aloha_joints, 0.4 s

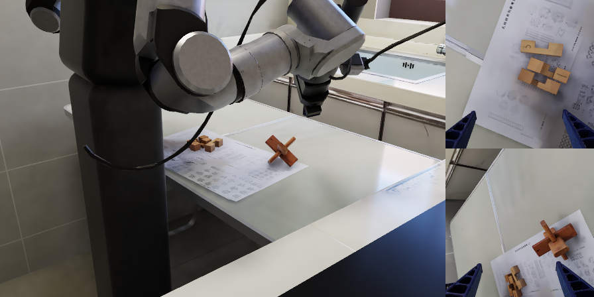R joints 10 -23 -10 -126 -67 73 -64, 317 -158 196, 52 60 -60, -17 -62 -77, 72. L joints 11 46 -21 -139 31 74 105, 228 183 117, 30 -28 -91, -83 -55 -10, 86. Camera -344 -830 451, 52 77 -38, 83 -56 0
[0.188, 0.801, -0.361, -2.426, 0.540, 1.292, 1.835, 0.83, 0.173, -0.400, -0.173, -2.205, -1.168, 1.268, -1.120, 0.69]

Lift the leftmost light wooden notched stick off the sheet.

[-0.079, 0.764, -0.536, -2.258, 0.605, 1.472, 1.967, 0.83, 0.130, -0.373, -0.220, -2.043, -1.390, 1.314, -1.071, 0.59]
